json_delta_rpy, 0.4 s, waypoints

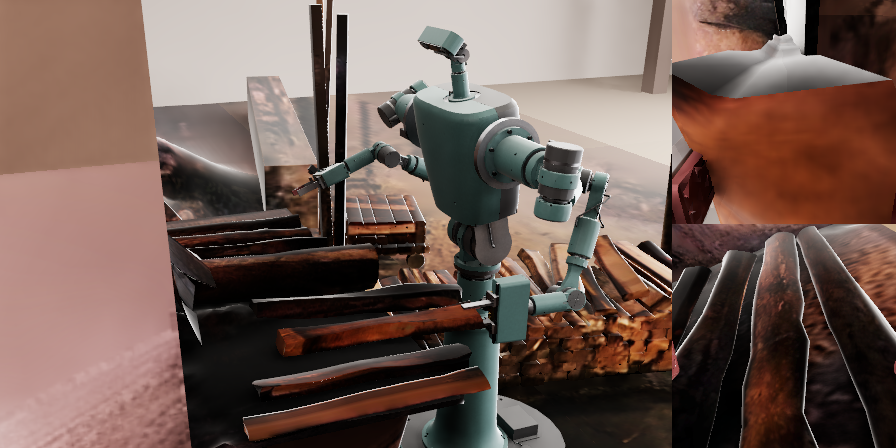R 314 -416 126, 93 0 -37, -11 -95 -29, 86. L 140 293 24, 100 -6 -1, -1 0 -100, 36. Camera 961 1676 823, -32 -88 -34, -94 34 0

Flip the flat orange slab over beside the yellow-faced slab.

{"right": {"position": {"x": 0.0, "y": 0.0, "z": -0.4}, "rotation": {"roll": 0.1, "pitch": 0.1, "yaw": 0.0}}, "left": {"position": {"x": -0.3, "y": 0.1, "z": 4.6}, "rotation": {"roll": -0.1, "pitch": -0.4, "yaw": -0.1}, "grip": 0.00}}
